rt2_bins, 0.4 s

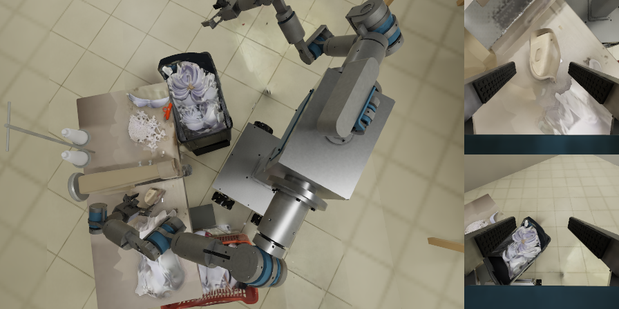R 619 -391 387, 72 2 -70, 0 -100 -3, 92. L 511 492 88, -2 -33 -94, -100 7 0, 92. Base. Camera 137 251 1394, 8 -14 -99, -87 -49 0

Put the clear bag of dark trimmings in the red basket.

0 128 128 126 128 129 128 3 128 121 111 128 128 128 3 128 128 128
